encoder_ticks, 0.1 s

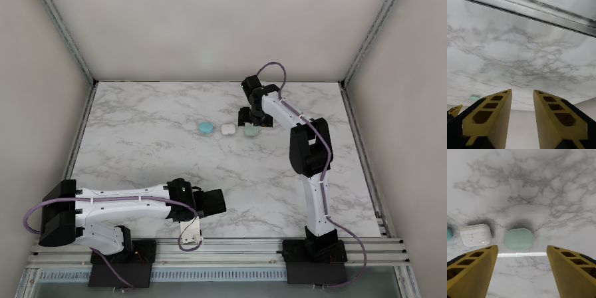R joints 23 130 110 -56 6 22, 469 -134 63, 26 -1 -97, -3 -100 0, 76. L joints -75 81 58 -66 -21 92, 113 96 112, 33 6 -94, -21 98 -1, 31. Camera -164 1 956, 50 -1 -86, -1 -100 1
2311,3526,3295,1412,2116,2301,76,1195,2965,2703,1302,1814,3095,31

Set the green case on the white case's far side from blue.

2322,3501,3250,1447,2122,2299,94,1195,2965,2703,1302,1814,3095,71
